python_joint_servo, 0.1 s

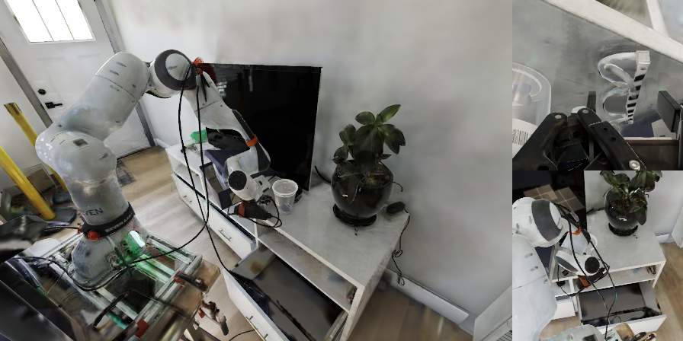R joints -5 52 -22 -120 131 141 -151, 502 -228 540, 57 10 -81, -17 98 -1, 62. Camera -178 -633 1227, 72 44 -53, 48 -88 -8
arm.servo_j([-0.083, 0.900, -0.382, -2.091, 2.281, 2.455, -2.634])
arm.gripper.move(0.062)

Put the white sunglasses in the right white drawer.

arm.servo_j([-0.076, 0.912, -0.380, -2.078, 2.289, 2.470, -2.609])
arm.gripper.move(0.058)
